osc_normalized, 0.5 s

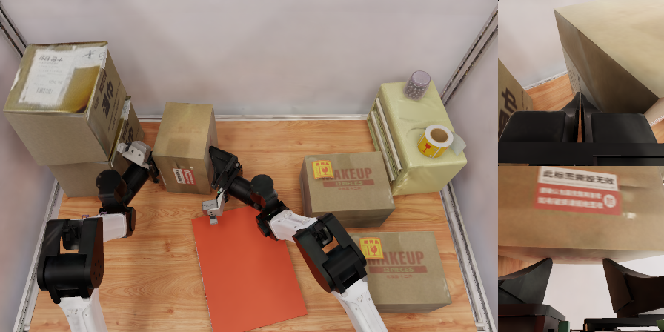R 533 101 115, 52 86 3, -10 2 99, 83. L 553 241 122, 88 -48 3, -48 -88 -5, 0. Camera -6 -5 1027, 49 1 -87, 0 -100 -1

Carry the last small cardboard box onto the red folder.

[-0.136, -0.018, 0.385, 0.041, -0.054, 0.012, -0.92, -0.167, -0.134, 0.321, 0.002, 0.004, -0.158, 1.00]
